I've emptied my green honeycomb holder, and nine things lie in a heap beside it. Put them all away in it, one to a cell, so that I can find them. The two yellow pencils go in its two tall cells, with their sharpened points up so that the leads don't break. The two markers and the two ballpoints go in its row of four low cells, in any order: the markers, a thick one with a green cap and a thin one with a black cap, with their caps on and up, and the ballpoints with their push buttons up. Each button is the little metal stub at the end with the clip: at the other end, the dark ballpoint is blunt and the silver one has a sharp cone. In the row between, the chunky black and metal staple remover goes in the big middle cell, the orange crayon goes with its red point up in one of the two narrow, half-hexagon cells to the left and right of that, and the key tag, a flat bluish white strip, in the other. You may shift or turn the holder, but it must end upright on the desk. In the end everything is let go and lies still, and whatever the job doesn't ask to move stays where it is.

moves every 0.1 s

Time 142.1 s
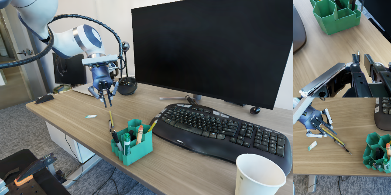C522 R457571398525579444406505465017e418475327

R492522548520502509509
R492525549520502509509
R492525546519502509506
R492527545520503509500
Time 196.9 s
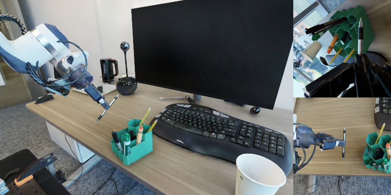C522 R463562377567565465492553584007e401442310

R507486495504522482493
R506488494504523483493
R504490494504523483493
R502492494504523484493
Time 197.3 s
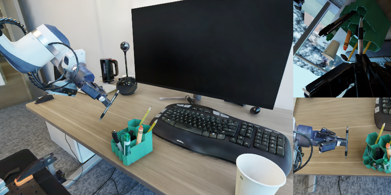C522 R465558373570556455519546587007e399445313

R501495493504523484493
R501498492504524485493
R501501491504524485493
R501503491504524485493
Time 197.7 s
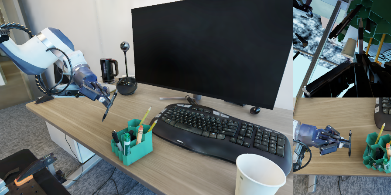C522 R467557368567548444545535583007e398449316

R501504490504524485493
R500505490504524485493
R499505491504524485493
R498505491504524485493
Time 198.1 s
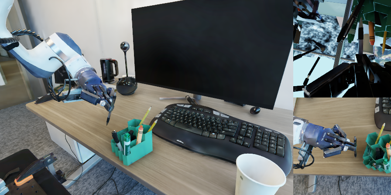C522 R469557363560542432567519572007e398454320

R498506492504524485493
R497507492504523486493
R496507497502517491493
R495509500501515492493
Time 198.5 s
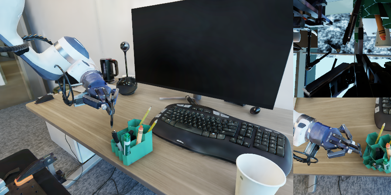C522 R471558358553538424581504558007e399459323

R493511502501514494493
R493512502501514494493
R493511504501512496493
R494512505500510497493
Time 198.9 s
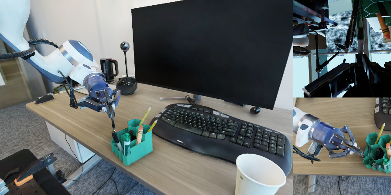C522 R471560357548536420586495550007e399463325

R493513505500510498493
R493514505500510498493
R493513505500509500493
R494510506499506501493
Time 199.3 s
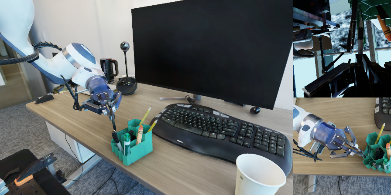C522 R471562357545535418589490545007e400466327

R493508506499505503493
R492506505499504503493
R492505505499504504493
R492505505499504504493
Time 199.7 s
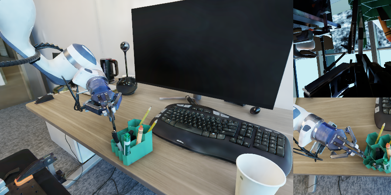C522 R470563357544535417590490543007e400468328

R494504506499503504493
R497503507499501503493
R498501507
R499500506
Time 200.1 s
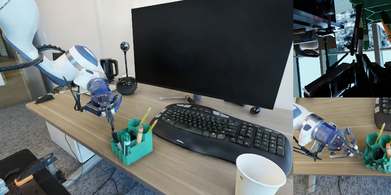C522 R469564358541535416591492541007e401470329

R499499504
R500498502
hold
hold
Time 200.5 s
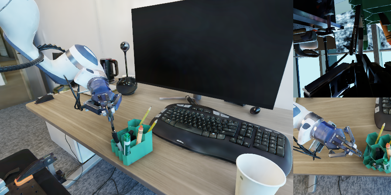C522 R469564359541536416591493541007e401471329

R500500498
R500500498
R500500498
hold
hold
R500500498
R500500498
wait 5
R500501501
R501504501
R501508501
R501512501
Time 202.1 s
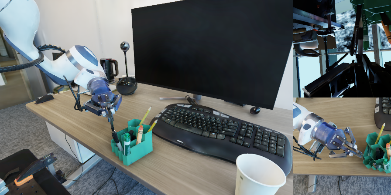C522 R469564358541535416591494541007e401471329

R501516502
R502520503
R502523504e496517506
R502524504e495519507
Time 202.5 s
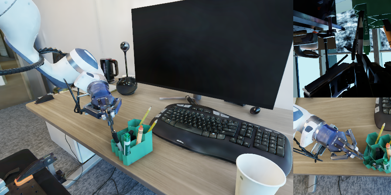C522 R469568358541535416591495542007e401472329

R503523505
R504520507
R504517509
R504514509
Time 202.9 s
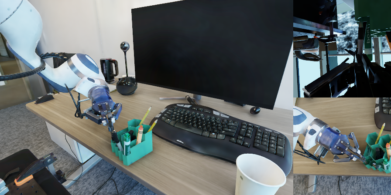C522 R469572357540535415591495541007e401475330

R503513509
R503514509
R504514509e492519506
R503512508e490516505
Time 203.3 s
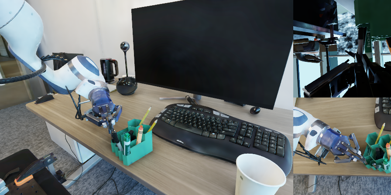C522 R469574357540535415591495541007e400477331

R503509506
R503506507
R503505507
R503505507501499500514
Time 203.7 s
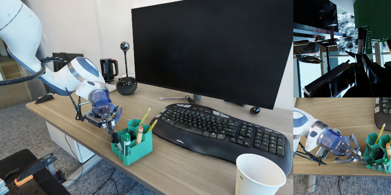C522 R468575357540535415591494541007e399478331

R504505506501499500508
R504505506501499500508
R504504506
R502503505
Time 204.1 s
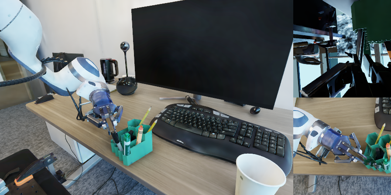C522 R469576358541536416591493541015e399479331

R501502503
R500501502
hold
hold
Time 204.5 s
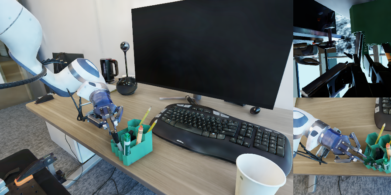C522 R469577359541536416591493542015e398480332

hold
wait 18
R498494501
R497488504
R495479508
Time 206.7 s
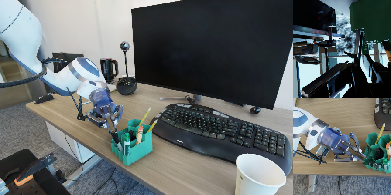C522 R469575359541536416591493541015e398479332

R494471512
R490466514504499502500
R488464515506499503500
R484465512512499505535
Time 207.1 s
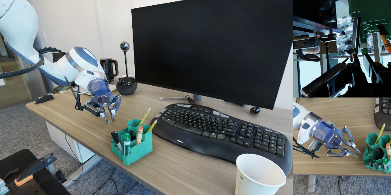C522 R467566363540540417591493540017e398473330

R479467508516499507535
R476471504521499510532e488431466
R474473502524499511523e489426458
R473475499525499511514
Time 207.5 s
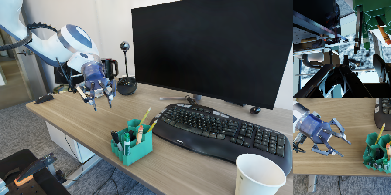C522 R461557367535558426592494539048e396458322

R474476497525498511505
R477481495522498510500
R480486494519499508500
R487494494513499505500
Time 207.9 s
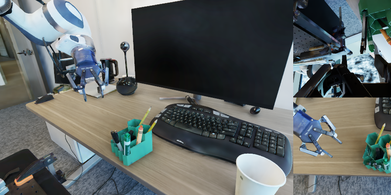C522 R455550367529573438592496539050e396443312

R492500495508500502500
R496505497504500500500
R498507499503500499500
R499507501503499499500
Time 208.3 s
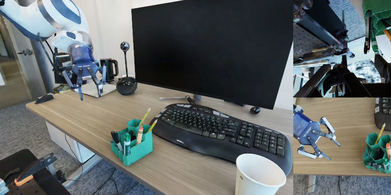C522 R454549366527577442592497539050e397439307

R500506503503499498500
R500503502
hold
hold
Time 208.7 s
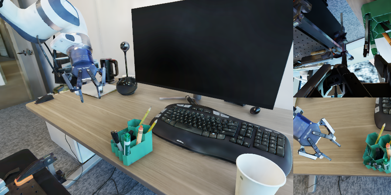C522 R453550366528578443592496539050e396439307

hold
hold
hold
hold
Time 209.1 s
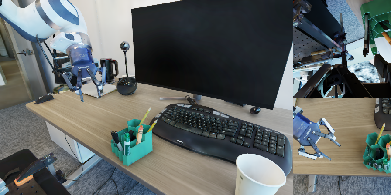C522 R453550366528578444592495539050e396438307

hold
hold
hold
hold
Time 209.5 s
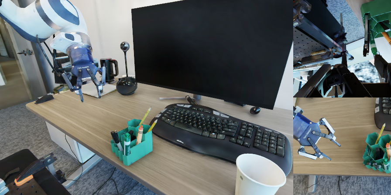C522 R453550366528578444592495539050e396438307

hold
hold
hold
hold
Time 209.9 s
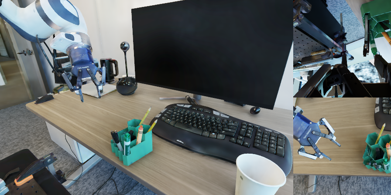C522 R453550366528578444592495539050e396438307

hold
hold
hold
hold
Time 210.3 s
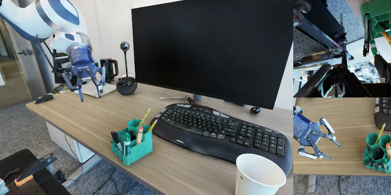C522 R453550366528578444592495539050e396438307

done
